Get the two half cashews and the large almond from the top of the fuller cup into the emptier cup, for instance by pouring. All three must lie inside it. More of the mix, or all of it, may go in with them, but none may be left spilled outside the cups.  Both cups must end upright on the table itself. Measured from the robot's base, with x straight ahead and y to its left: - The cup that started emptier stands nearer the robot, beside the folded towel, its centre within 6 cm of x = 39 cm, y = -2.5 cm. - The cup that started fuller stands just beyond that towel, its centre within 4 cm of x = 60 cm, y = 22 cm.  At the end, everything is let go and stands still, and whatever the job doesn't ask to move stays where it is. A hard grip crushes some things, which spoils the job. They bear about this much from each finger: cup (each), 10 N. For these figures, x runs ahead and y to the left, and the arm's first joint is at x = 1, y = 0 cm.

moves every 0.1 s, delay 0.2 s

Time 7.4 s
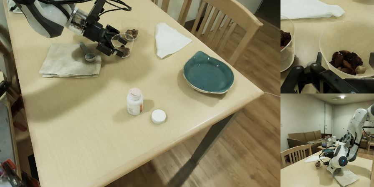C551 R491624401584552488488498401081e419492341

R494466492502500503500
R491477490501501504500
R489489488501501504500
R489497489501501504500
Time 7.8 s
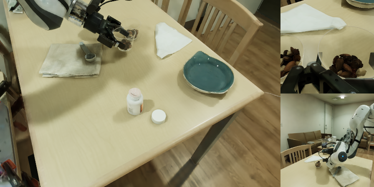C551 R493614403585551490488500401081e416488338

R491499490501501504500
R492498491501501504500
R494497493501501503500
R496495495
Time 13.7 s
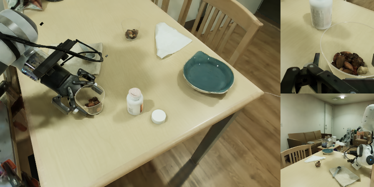C551 R471624332580550467463500407088e411476324

hold
R490500502
R480500504
R468490513
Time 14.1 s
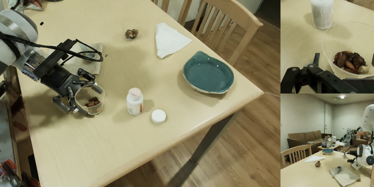C551 R470624332580550468463500407088e410476325

R459480520
R463474530
R471468536499498499500
R480467537498498499500
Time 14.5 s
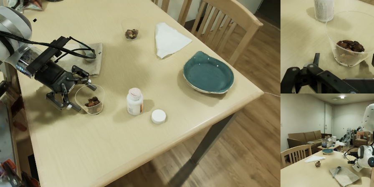C551 R463624337580551468462501407088e407475326

R491470539498497499500
R498474542497497500500
R503478543497496500500
R506483544497496500500
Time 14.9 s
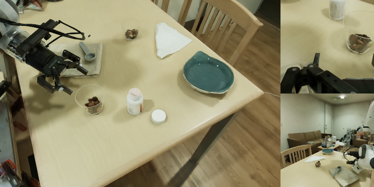C551 R457617350582550471465503406088e400473327

R508486545497496500500
R508489545496497500500
R509494546496497501500
R509498547496497501500
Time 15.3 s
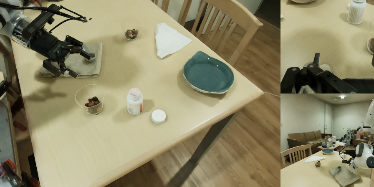C551 R460612363584548476470504405088e399473328

R509500547496497501500
R509502548495497501500
R510503549495496501500
R510504550496496501500
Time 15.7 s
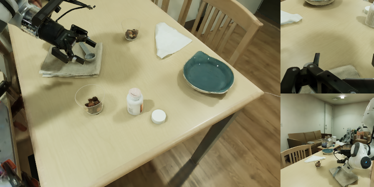C551 R463610377586546479475504403088e400475332

R511505550496496500500
R512505550496496500500
R513505551496495500500
R514506551496495500500
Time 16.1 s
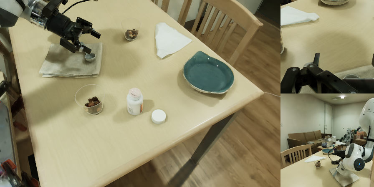C551 R466610391587545482478503402088e403480338

R515506551496495500500
R516507551496495500500
R516507552496495500500
R515507550496495500500
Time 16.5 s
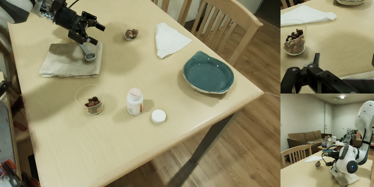C551 R469611406589544486483503402088e406486343

R514507546497496499500
R512506538497497500500
R510505532497497500500
R509504527496497500500
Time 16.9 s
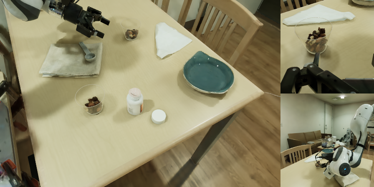C551 R472613419590543490487503401088e408492349

R508502523496497500500
R507501519496498500500
R506501516497498500500
R505500514497498500500
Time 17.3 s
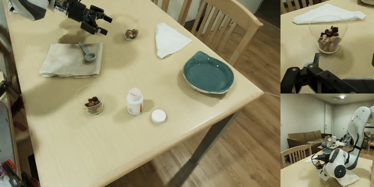C551 R474614427590543492490503401088e409497352

R505500513497498500500
R505500513497499500500
R505499512497499500500
R504499509497499501500
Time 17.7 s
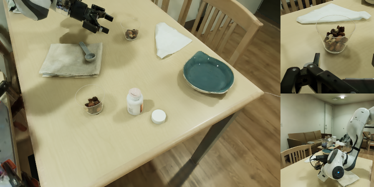C551 R475615430590542493491503400088e409499354

R504499506497499501500
R503498504497499501500
R503498503497499501500
R502498503497499501500
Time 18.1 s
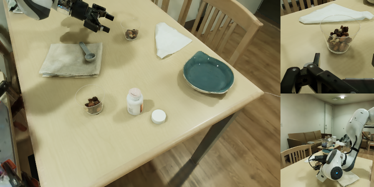C551 R476615432590542493491503400088e410500355

R502498503497499501500
R502499502
hold
hold
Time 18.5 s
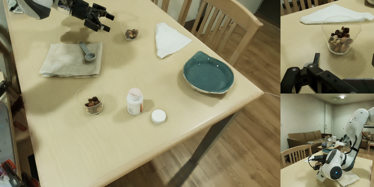C551 R476615433591542493492501400088e410500355

hold
hold
hold
hold
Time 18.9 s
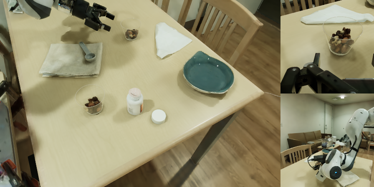C551 R476615433591542493492500400088e410501355

hold
R512508499
R525516500
R529520501
R536525502
R539527504
R535524505
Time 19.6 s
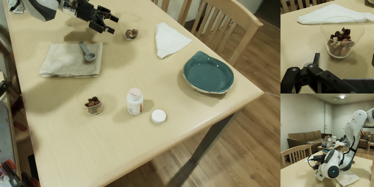C551 R483619431590543491490500401088e412504355

R534519505
R532515505
R526509506
R521505506
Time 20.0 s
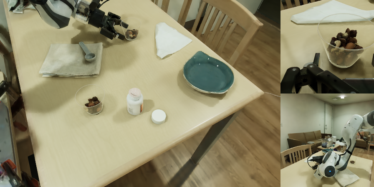C551 R492624431590543490489499401088e416509356

R513502505
R508501504500497499500
R504501503500497499489
R502501503500497499489
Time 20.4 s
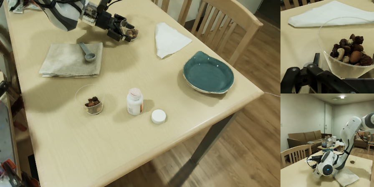C551 R498626431590543490489499401088e418512356

R501501502501497500492
R501500502
R501475501
R501450500
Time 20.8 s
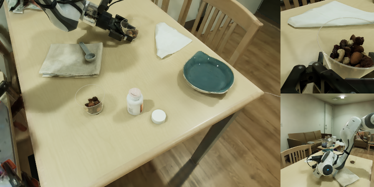C551 R499626431590543490490499401077e418512356

R500434500500498499506
R497426496500498500506
R493445493
R491467490
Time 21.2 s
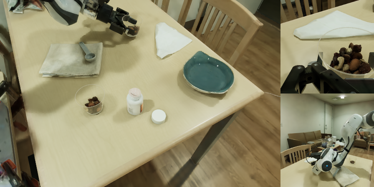C551 R501616433591541491490500400081e417508355

R491487488
R492498489
R493500491
R494497494
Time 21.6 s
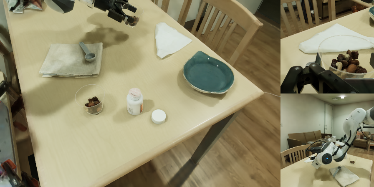C551 R500605433591541492491500400083e415500351

R496494497
R498494499
R499496500
hold
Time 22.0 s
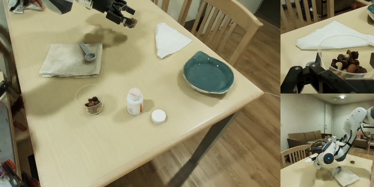C551 R499606431590542492492499400083e415498350

hold
R501502501
R502502501
R502502502
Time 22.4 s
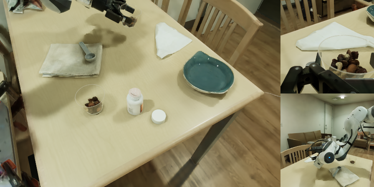C551 R498604430590542492492499400083e414497349

R502502502
R501502502
R501502502
R501502502
R501502502
R498495489497500500500
R494488476493500500500
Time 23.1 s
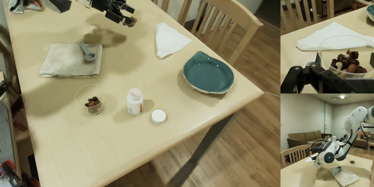C551 R498605430590543492492500400083e414497349

R494486474493500500500
R491479463490500500500
R488473455487500500500
R485470448485500500500
R487473456488500500500
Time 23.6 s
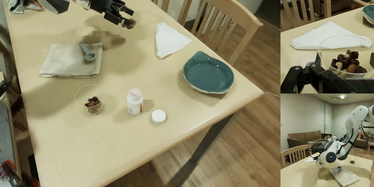C551 R498604425590543491492496400083e414494347

R486474453488501500500
R485474450487501500500
R484474445485501500500
R487477454487501500500
